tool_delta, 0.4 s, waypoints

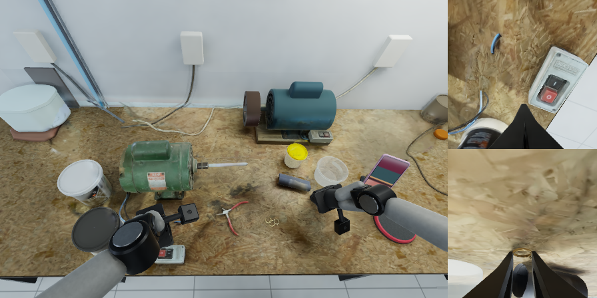R 336 706 319, -16 89 44, -93 0 -36, 17. L -156 609 166, 2 99 10, 36 9 -93, 0. Camera 721, 2 80 60, 100 -2 0

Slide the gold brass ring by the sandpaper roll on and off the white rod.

R457513460490504526493 L500500500
